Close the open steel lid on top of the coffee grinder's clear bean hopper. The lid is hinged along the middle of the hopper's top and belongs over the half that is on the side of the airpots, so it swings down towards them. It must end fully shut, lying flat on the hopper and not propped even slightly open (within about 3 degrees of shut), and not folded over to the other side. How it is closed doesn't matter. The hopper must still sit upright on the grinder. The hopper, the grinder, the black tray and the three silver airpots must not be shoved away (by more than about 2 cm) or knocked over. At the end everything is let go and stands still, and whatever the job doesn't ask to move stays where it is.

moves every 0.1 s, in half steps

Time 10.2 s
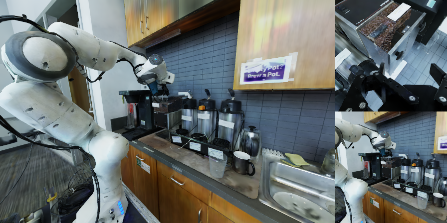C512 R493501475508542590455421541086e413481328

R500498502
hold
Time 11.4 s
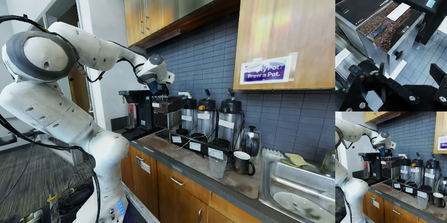C512 R493501475508542590455421541086e413481328

done
